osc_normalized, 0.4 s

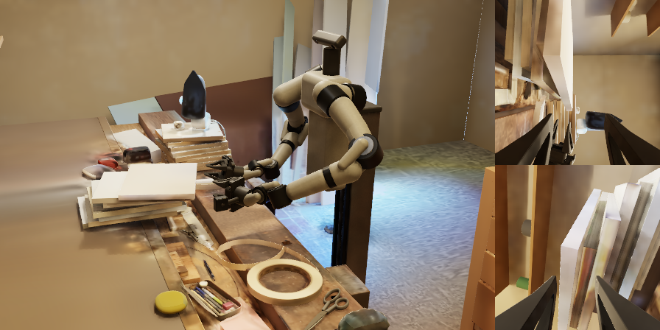R 390 -182 182, 97 -8 21, 20 -17 -97, 33. L 442 109 226, 55 -83 0, 0 -1 100, 44. Camera 905 1704 913, -32 -88 -34, -94 34 0

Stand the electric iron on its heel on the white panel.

[-0.001, 0.007, -0.047, -0.436, -0.032, 0.014, 0.25, -0.289, 0.038, 0.193, 0.001, -0.003, -0.147, -0.24]
